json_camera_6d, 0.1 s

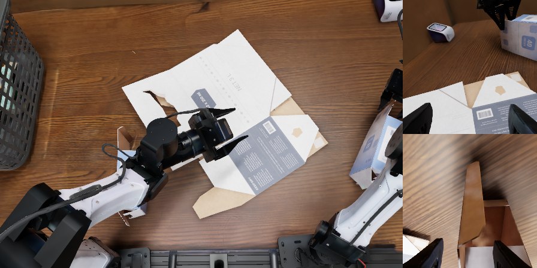R 446 -57 801, -7 48 88, 83 52 -22, 41. L 75 -21 745, 89 -38 27, 41 91 -9, 60. Camera 870, -7 -33 -94
{"right": {"position": [0.446, -0.057, 0.801], "rotation": [0.560, -0.707, 0.432, 0.826, 0.521, -0.217], "gripper": 0.041}, "left": {"position": [0.075, -0.021, 0.745], "rotation": [0.209, -0.189, -0.960, 0.414, 0.906, -0.088], "gripper": 0.060}}

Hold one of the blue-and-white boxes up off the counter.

{"right": {"position": [0.447, -0.077, 0.747], "rotation": [0.561, -0.735, 0.382, 0.827, 0.519, -0.215], "gripper": 0.081}, "left": {"position": [0.075, -0.021, 0.745], "rotation": [0.209, -0.189, -0.960, 0.414, 0.906, -0.088], "gripper": 0.060}}
